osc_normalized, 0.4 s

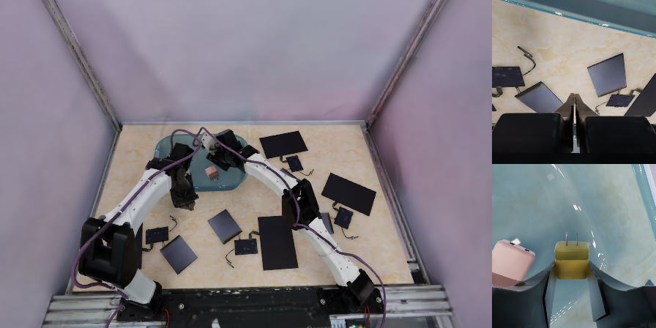R 538 98 33, 58 43 -69, 79 -50 34, 41. L 289 199 111, 22 -8 -97, 24 -96 13, 0. Camera -127 43 949, 57 -3 -82, -3 -100 2

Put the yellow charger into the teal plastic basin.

[-0.003, 0.002, -0.007, 0.004, 0.003, -0.001, 0.67, 0.000, 0.000, 0.000, 0.000, 0.000, 0.000, 1.00]
